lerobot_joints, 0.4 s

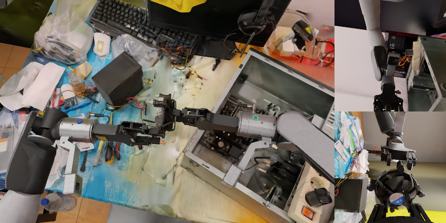R joints 100 61 -124 -101 -29 -45 -33, 370 -31 320, 0 100 -9, 0 9 100, 31. L joints 3 22 2 -114 7 -59 -56, 308 17 322, 10 -99 9, -14 -10 -98, 35. Camera 163 -45 883, 35 7 -93, 20 -98 0
{"right_j1.pos": 100.3, "right_j2.pos": 60.5, "right_j3.pos": -124.4, "right_j4.pos": -100.9, "right_j5.pos": -28.8, "right_j6.pos": -44.6, "right_j7.pos": -32.9, "right_grip.pos": 44, "left_j1.pos": 2.9, "left_j2.pos": 22.3, "left_j3.pos": 2.2, "left_j4.pos": -113.9, "left_j5.pos": 7.3, "left_j6.pos": -59.5, "left_j7.pos": -56.0, "left_grip.pos": 50}

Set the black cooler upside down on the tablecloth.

{"right_j1.pos": 100.3, "right_j2.pos": 60.5, "right_j3.pos": -124.4, "right_j4.pos": -100.9, "right_j5.pos": -28.8, "right_j6.pos": -44.6, "right_j7.pos": -32.9, "right_grip.pos": 0, "left_j1.pos": 2.4, "left_j2.pos": 21.2, "left_j3.pos": 2.9, "left_j4.pos": -114.1, "left_j5.pos": 8.4, "left_j6.pos": -58.7, "left_j7.pos": -56.1, "left_grip.pos": 49}
